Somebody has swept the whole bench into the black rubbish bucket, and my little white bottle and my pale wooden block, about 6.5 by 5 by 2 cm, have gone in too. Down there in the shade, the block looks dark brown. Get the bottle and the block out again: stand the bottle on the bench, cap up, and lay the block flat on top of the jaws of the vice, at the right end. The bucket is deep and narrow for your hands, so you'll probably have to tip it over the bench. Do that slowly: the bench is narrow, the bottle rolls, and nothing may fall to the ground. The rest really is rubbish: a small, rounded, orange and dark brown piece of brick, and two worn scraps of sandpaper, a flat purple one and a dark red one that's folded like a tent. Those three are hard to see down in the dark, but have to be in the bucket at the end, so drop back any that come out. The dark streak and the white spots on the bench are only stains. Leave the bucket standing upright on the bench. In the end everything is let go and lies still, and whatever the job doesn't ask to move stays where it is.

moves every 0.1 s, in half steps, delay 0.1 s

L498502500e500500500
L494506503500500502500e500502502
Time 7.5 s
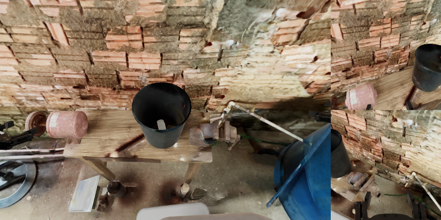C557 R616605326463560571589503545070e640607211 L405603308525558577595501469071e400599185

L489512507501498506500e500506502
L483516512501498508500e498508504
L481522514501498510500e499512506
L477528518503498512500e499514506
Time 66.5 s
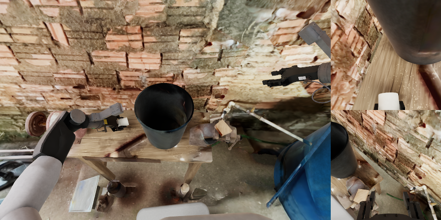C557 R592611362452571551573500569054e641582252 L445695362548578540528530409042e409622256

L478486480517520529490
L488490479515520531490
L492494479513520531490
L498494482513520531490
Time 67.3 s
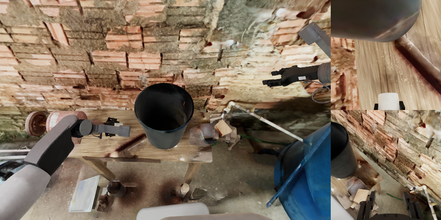C557 R592611362452571551573500569054e641582252 L441694355521586546483549415042e402616249

L506498497511522529490
L504498498511522529490
L504498500511522529490
L504498500509520531490
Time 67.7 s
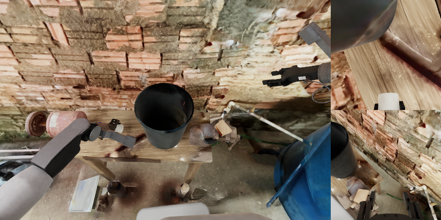C557 R592611362452571551573500569054e641582252 L441694354510586550459549423042e402614250

L504496500509520531490
L510496499509520531490
L508498495509518531490
L511500493509518531490
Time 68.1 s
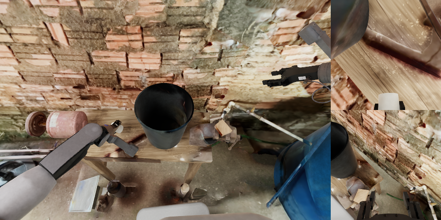C557 R592611362452571551573500569054e641582252 L441694354496583555438541434042e402614251

L511500489507516534490
L515500485507516534490
L519500484507516534490
L518502480505514536490
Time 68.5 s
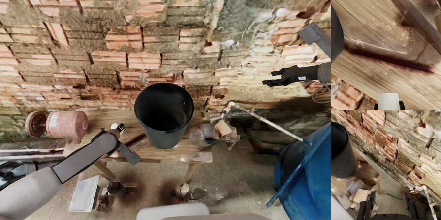C557 R592611362452571551573500569054e641582252 L441694351482577561422526443042e403614253

L522502480505512536490
L524504478505512534490
L526506476505512534490
L519504484502506520490
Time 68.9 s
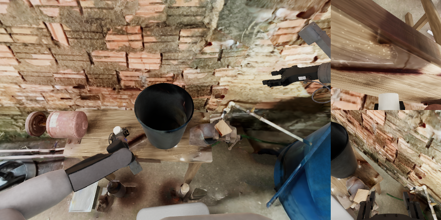C557 R592611362452571551573500569054e641582252 L444694347467567566413506450042e406616257

L515512491501504510490
L506512495503502512490
L505516492501502510490
L506514495e507496513
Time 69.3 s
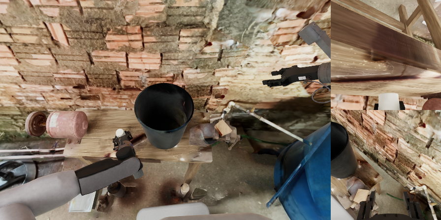C557 R592611362452571551573500569054e641582252 L447697345464564567412500453042e409617260

L500512500e505492512
L500506504
L500506504
L502508502
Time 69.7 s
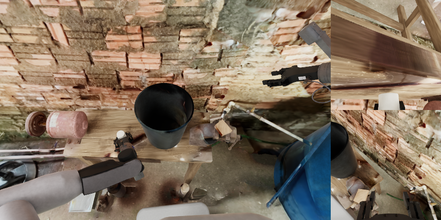C557 R592611362452571551573500569054e641582252 L446699345463564567412500453042e410617261

L502512500
L502508500
L500502502500500500523
L500500502500500500523
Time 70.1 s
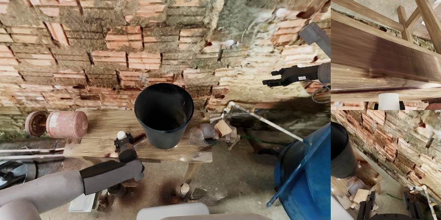C557 R592611362452571551573500569054e641582252 L447700345463564567412499452042e410618261

L500500502500500500520
L502500502500500500505
hold
hold
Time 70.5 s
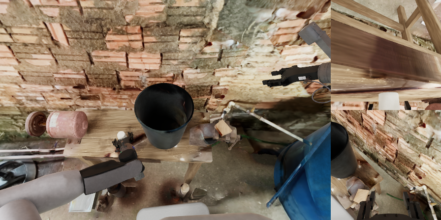C557 R592611362452571551573500569054e641582252 L447700345463564567412499453063e410617261

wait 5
L509458483
L517418466
L525398464
L525396464
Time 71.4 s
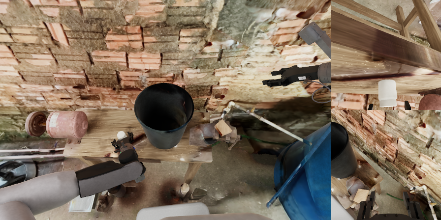C557 R592611362452571551573500569054e641582252 L449688340463565566412499452063e408609262

L523396466502502498507
L516382475504504504507
L507420491505504506505e520390524
L502466504504504504500e511456509
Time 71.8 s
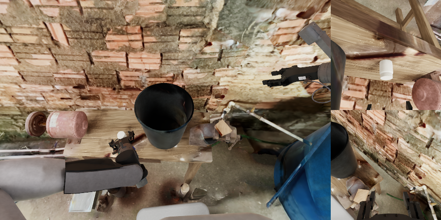C557 R592611362452571551573500569054e641582252 L453670333463565567412499452070e409589268

L498496500
hold
hold
hold
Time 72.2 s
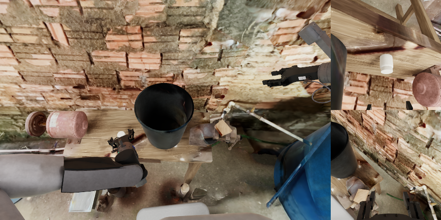C557 R592611362452571551573500569054e641582252 L453670334463564567412499453070e410585268

hold
hold
hold
hold
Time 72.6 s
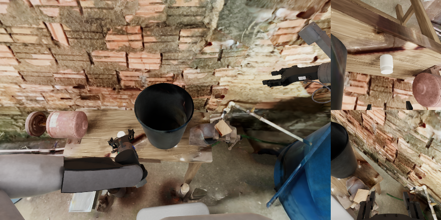C557 R592611362452571551573500569054e641582252 L453670333464565567412499453070e410585268

hold
hold
hold
hold
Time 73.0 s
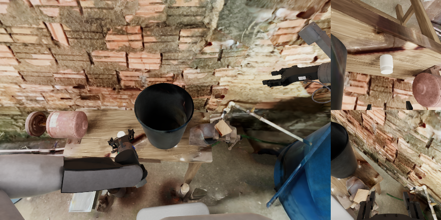C557 R592611362452571551573500569054e641582252 L453670333464565567412499453070e410585268

hold
hold
hold
hold
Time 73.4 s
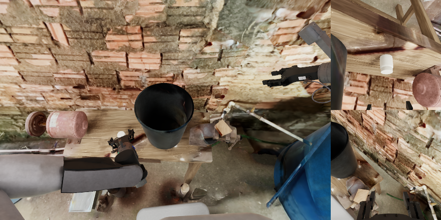C557 R592611362452571551573500569054e641582252 L453670333464565567412499453070e410585268

done
